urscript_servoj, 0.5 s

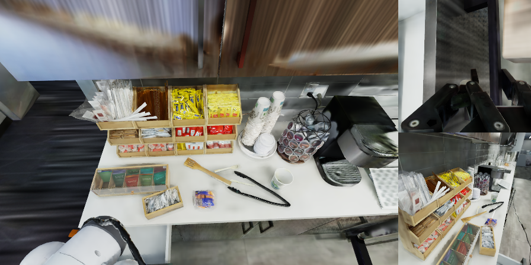R joints 46 46 35 -135 -73 112 61, 134 310 -99, 53 -42 -74, -82 -4 -57, 34. Camera 160 -2 943, 61 0 -79, 1 -100 1
servoj([0.7961, 0.8012, 0.6037, -2.3582, -1.2815, 1.9617, 1.0567])
rq_move(158)

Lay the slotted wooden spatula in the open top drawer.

servoj([0.7964, 0.7899, 0.6235, -2.3595, -1.2585, 1.9438, 1.0453])
